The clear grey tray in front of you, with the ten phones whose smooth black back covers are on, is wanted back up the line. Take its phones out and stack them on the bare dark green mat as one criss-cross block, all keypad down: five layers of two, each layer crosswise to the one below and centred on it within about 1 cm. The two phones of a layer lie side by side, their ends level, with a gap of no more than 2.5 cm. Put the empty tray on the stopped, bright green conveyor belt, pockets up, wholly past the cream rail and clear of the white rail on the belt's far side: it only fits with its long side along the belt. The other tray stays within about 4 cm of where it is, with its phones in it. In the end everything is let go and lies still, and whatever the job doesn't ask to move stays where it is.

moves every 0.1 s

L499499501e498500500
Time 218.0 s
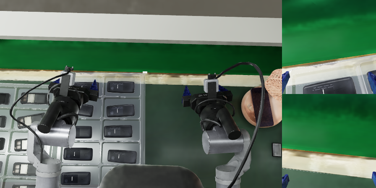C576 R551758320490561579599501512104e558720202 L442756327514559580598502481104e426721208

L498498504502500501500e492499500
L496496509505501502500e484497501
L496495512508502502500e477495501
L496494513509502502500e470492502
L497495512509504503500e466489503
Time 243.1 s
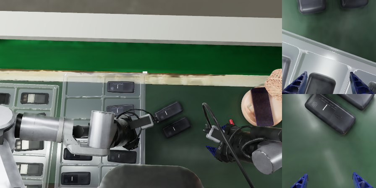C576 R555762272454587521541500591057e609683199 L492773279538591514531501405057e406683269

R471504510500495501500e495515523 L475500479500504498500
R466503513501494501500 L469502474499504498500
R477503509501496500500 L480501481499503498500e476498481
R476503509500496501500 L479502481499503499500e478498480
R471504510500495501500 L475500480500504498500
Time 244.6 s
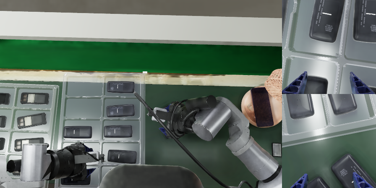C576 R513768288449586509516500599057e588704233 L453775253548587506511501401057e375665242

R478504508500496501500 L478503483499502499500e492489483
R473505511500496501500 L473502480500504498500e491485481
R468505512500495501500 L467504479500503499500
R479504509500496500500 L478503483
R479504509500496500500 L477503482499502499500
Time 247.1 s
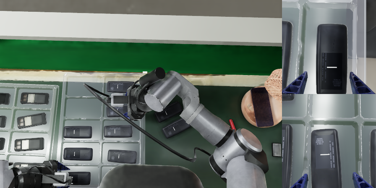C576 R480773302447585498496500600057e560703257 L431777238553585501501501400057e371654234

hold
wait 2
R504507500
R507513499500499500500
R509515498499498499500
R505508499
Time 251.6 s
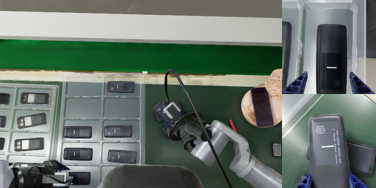C576 R525773291465585540575499567047e595702222 L431777238553585501501501400057e371654234

R513499495499508501490
R516499495500511501490
R518501493500510501490
R508500495500505501490
R507499497500505500490
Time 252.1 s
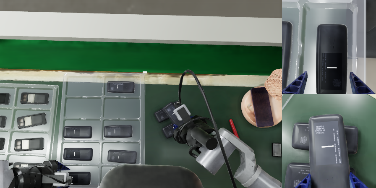C576 R533773289472585545584499554047e597701215 L431777238553585501501501400057e371654234

R507499497500506501490
R506500496499505501490
R504500497499503501490
R504499498500503501490
R504499498500503501490
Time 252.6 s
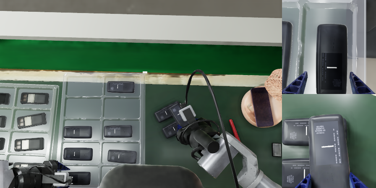C576 R537773288476585547588499547047e597701211 L431777238553585501501501400057e371654234

R504499497500503501490
R504500498500503501490
R502500498
hold
R498499499
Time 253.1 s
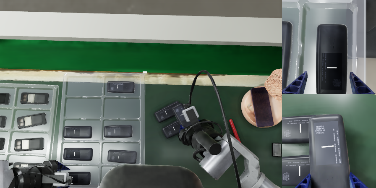C576 R539773287477585548590499544047e597701210 L431777238553585501501501400057e371654234

R497500499
R497500499
hold
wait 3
R498506504500503500490
R497512508500505500490
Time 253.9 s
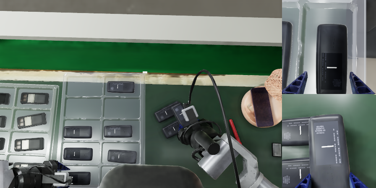C576 R538774288478585548591500541047e596702210 L431777238553585501501501400057e371654234

R496514507500503500490
R497514506
R498511503
R499508501
R500505500500500500514
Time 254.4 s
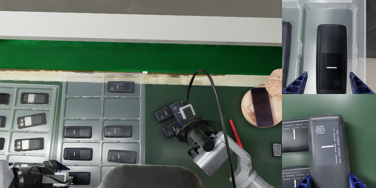C576 R537780290479585549592500540048e593705211 L431777238553585501501501400057e371654234

R499503500500500500510
R499489500500500500506
R499476499
R486475499500492500500
R473481497500485500500
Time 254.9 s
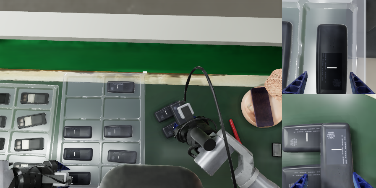C576 R533772290475585547588500547057e594703213 L431777238553585501501501400057e371654234

R481490498501490500500
R480497497501489500500
R470501493500483500500
R479500496500489500500
R478500496500489500500
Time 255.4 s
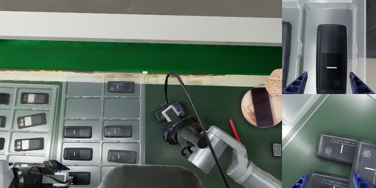C576 R521771288465585541576500566057e593703220 L431777238553585501501501400057e371654234

R470501494500483500500
R478500497500489500500
R479501497500489500500e489506512
R469502494499483500500
R478500496499489500500
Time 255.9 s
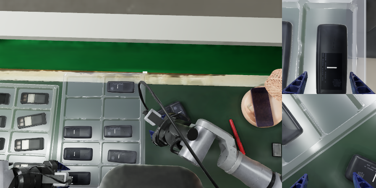C576 R507771286456585530556500583057e589705229 L431777238553585501501501400057e371654234

R479502497500489499500
R471505494500484499500
R478502496500489500500
R479505497500489500500
R470508494500483500500
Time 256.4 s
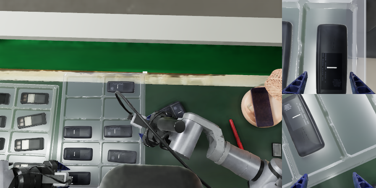C576 R495773283450585518534500594057e583706237 L431777238553585501501501400057e371654234

R477505496500489500500
R482505497500491500500
R478507496500488500500
R477506497500488500500
R488504498500493500500
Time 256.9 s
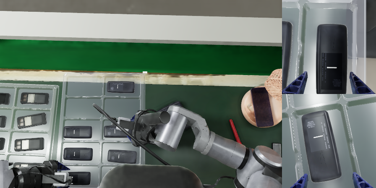C576 R484775282447585508515500599057e575706245 L431777238553585501501501400057e371654234

R490503498500495500500
R489503497500494500500
R488502497500494500500
R491503498500495500500
R492502498500496500500
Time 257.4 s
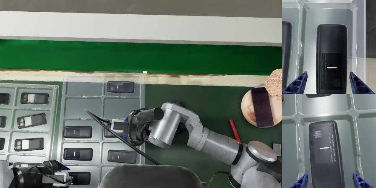C576 R480776281447585503505499600057e571706248 L431777238553585501501501400057e371654234

R493502499500497500500
R492502498500496500500
R493502498499496500500
R494501498499497500500
R497501500
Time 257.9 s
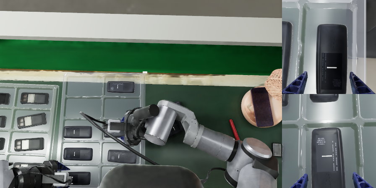C576 R477777281447585500500500600057e568706250 L431777238553585501501501400057e371654234

R498501499
hold
R498500499
hold
hold
hold
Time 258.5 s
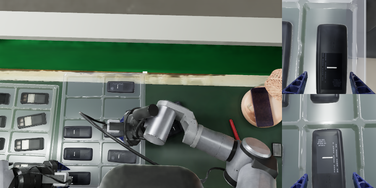C576 R476777281447585500500500600057e568706250 L431777238553585501501501400057e371654234

hold
R497506499
R493511499
R495513499
R498513499
R500509499
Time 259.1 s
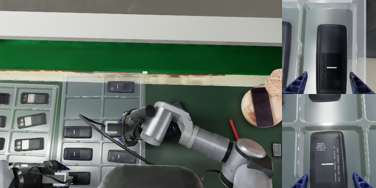C576 R474782280447585499499500600057e565707249 L431777238553585501501501400057e371654234

R500505499
R500503500501499500479
R500502500500499500479
R500501500500500500489
R500501500500501500490
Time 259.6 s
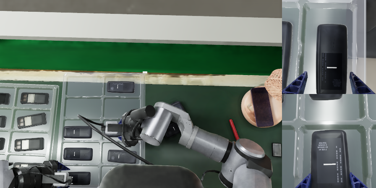C576 R474783280447585499498500600047e565707249 L431777238553585501501501400057e371654234

R501489500500500500490
R503477500500500500490
R512472504501507500490
R520473504501513500490
R525485502500516501490
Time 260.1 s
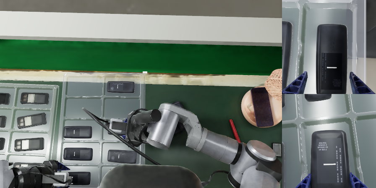C576 R480773281448585506512500599047e572706247 L431777238553585501501501400057e371654234

R525495502500518501490
R528500501500519500490
R527498502500519500490
R527499502500519500490
R527499502500519501490e512506469
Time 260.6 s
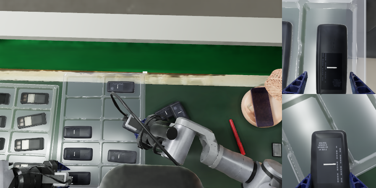C576 R495773282453585525546499589047e581708234 L431777238553585501501501400057e371654234

R528500501500519501490
R529500502500520500490
R529500502500519500490
R528499502500519500490
R517500501500511500490
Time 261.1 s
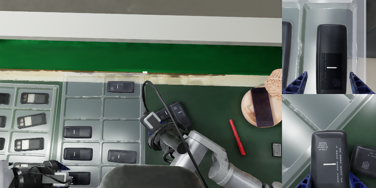C576 R509773283464585539573500569047e584710220 L431777238553585501501501400057e371654234

R514499501500509501490
R518499503500512500490
R519500502500512500490
R510499501500507500490
R507499500500506500490
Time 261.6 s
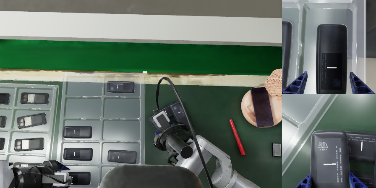C576 R516773283471585544583500555047e585711214 L431777238553585501501501400057e371654234

R508499501500506500490
R509499501500506500490
R508499502501505501490
R506499501500505501490
R507499501500505500490
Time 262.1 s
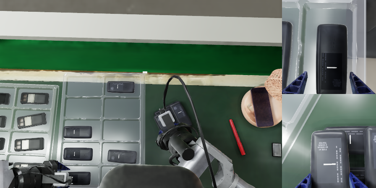C576 R520773284475585547588500547047e585711211 L431777238553585501501501400057e371654234

R507499502500505500490
R505500500500503500490
R503499501
hold
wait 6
R499503503 L503505499
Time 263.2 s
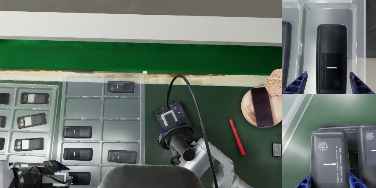C576 R521773284477585548590500544047e584711211 L431777238553585501501501400057e371655234

R498506506 L507511499499501500500
R498507507 L506511500
R497507507 L502509501
R497509506 L500508500
R496512506 L500507500
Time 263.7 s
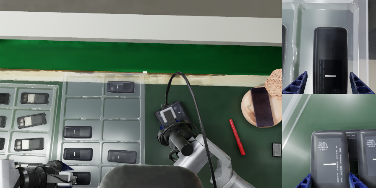C576 R521777288477585548590500544047e583712212 L433782238553585500500500400057e372659235

R497511503 L499506500
R498509501 L499505500
R499505500500501500514 L499504499500500501479
R499503499500501500511 L499503498500500501479
R499489499500500500507 L501502500500500500489
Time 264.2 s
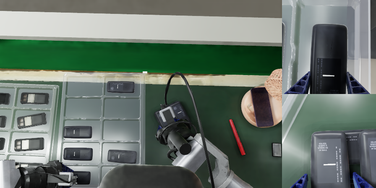C576 R520779288477585548590500543057e583711212 L433783238553585500500500400047e372660234

R499477499 L501501500500500500490
R517472494500494500500 L502490500500500500490
R534473486500488500500 L503478500500500500490
R540482486500489499500 L510473504
R533489488500490499500 L518474507500498500490
